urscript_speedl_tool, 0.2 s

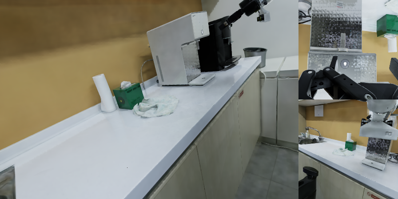R 366 4 819, -80 43 42, -46 0 -89, 83. Camera 281, -8 32 94, 97 26 0

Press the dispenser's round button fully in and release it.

speedl(in_tool([0.003, 0.002, -0.006, 0.00, 0.00, 0.00]), a=5)
rq_move(0)
